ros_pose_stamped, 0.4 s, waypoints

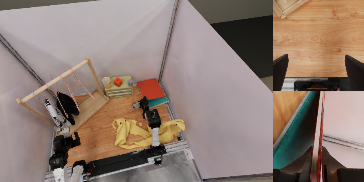R 522 -344 70, 95 2 -30, 30 4 95, 11. L 173 303 282, 76 0 -65, 1 -100 0, 87. Camera -198 -96 1334, 54 -12 -83, -22 -98 0
right_pose: {position: {x: 0.5215, y: -0.3445, z: 0.0696}, orientation: {x: 0.555, y: 0.585, z: 0.416, w: 0.420}}
right_gripper: {position: 0.0114}
left_pose: {position: {x: 0.1731, y: 0.3034, z: 0.2815}, orientation: {x: -0.908, y: -0.003, z: -0.418, w: 0.000}}
left_gripper: {position: 0.0872}

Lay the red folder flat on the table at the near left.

right_pose: {position: {x: 0.5143, y: -0.3492, z: 0.0882}, orientation: {x: 0.562, y: 0.568, z: 0.423, w: 0.426}}
right_gripper: {position: 0.0000}
left_pose: {position: {x: 0.1730, y: 0.3035, z: 0.2813}, orientation: {x: -0.908, y: -0.003, z: -0.418, w: 0.000}}
